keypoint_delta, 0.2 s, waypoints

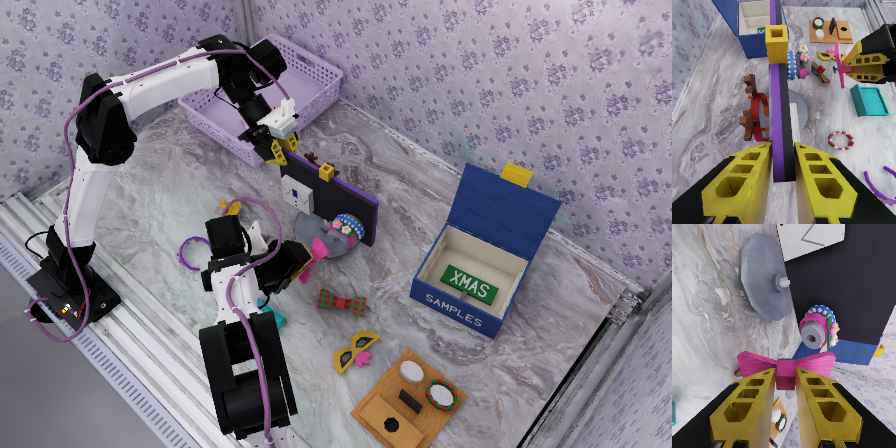R -67 941 558, 63 59 51, 52 -81 28, 18. L -105 881 767, 53 71 -47, -65 -2 -76, 18. Camera 1057, 0 82 57, 100 1 0

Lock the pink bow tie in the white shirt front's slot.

R457515555518421553489444539 L500500500503500503497500497
